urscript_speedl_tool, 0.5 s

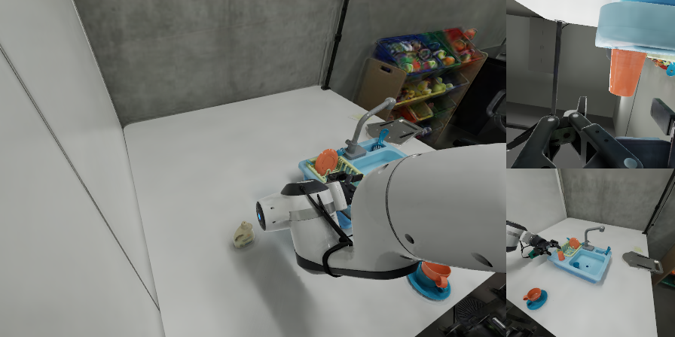R 335 477 483, 91 9 40, -41 12 90, 76. Camera 640, 1 66 75, 100 -2 0

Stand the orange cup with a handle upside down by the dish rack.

speedl(in_tool([0.040, -0.116, -0.061, -0.15, 0.16, -1.48]), a=5)
rq_move(10)
